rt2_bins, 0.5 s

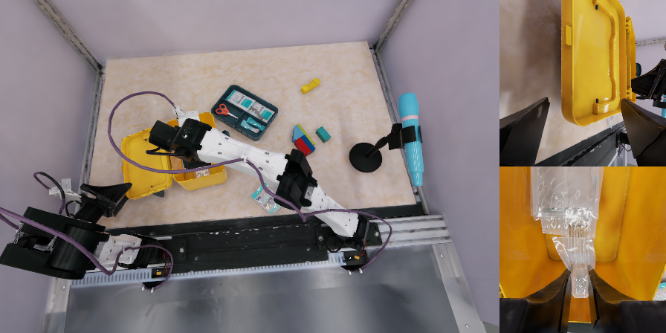R 254 144 106, 37 10 -92, 16 -99 -5, 20. L 184 375 95, 87 -40 -29, 9 -45 89, 89. Camera -36 -3 840, 34 -1 -94, -8 -100 -2

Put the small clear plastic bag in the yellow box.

0 128 128 114 123 131 129 157 128 128 128 128 128 128 6
